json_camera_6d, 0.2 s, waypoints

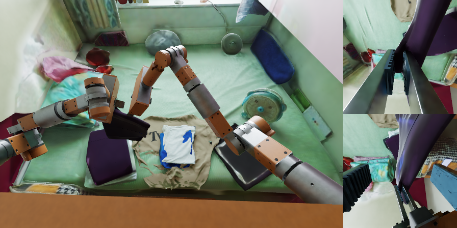R -160 -37 674, -48 40 79, -7 87 -48, 76. L -249 -34 690, -19 15 97, -16 97 -18, 9. Base. Camera 1009, -1 -61 -79
{"right": {"position": [-0.160, -0.037, 0.674], "rotation": [0.877, 0.283, 0.389, -0.068, 0.874, -0.481], "gripper": 0.076}, "left": {"position": [-0.249, -0.034, 0.690], "rotation": [0.969, 0.188, 0.162, -0.158, 0.971, -0.180], "gripper": 0.009}, "base": [0.000, 0.000, 0.000]}

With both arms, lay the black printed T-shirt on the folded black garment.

{"right": {"position": [-0.164, -0.034, 0.680], "rotation": [0.876, 0.289, 0.386, -0.073, 0.871, -0.486], "gripper": 0.076}, "left": {"position": [-0.249, -0.033, 0.690], "rotation": [0.969, 0.188, 0.162, -0.159, 0.971, -0.180], "gripper": 0.000}, "base": [0.000, 0.000, 0.000]}
